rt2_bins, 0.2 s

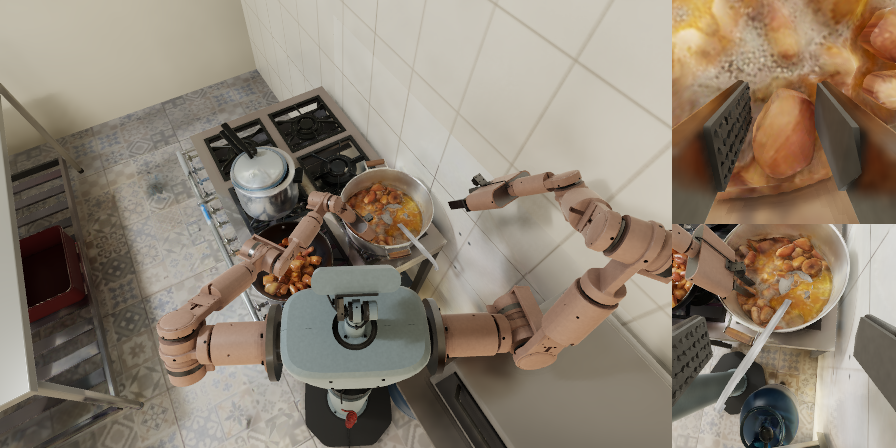R 417 -356 466, 42 38 -83, 55 -83 -10, 82. L 527 -103 80, 16 -40 -90, -80 -58 12, 36. Camera -199 32 1391, 51 0 -86, -3 -100 -2

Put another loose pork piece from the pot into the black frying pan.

0 128 128 128 128 128 128 0 128 128 128 128 128 128 172
